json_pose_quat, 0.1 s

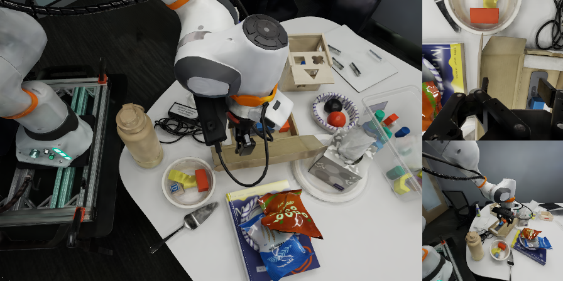R 492 -94 186, -5 1 -100, -15 99 2, 69. Camera 409 -407 804, 3 45 -89, 100 -6 0
{"arm": {"position": [0.492, -0.094, 0.186], "rotation": [0.023, 0.077, -0.997, -0.008], "gripper": 0.069}}

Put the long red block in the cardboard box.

{"arm": {"position": [0.450, -0.113, 0.191], "rotation": [0.008, 0.095, -0.995, -0.003]}}
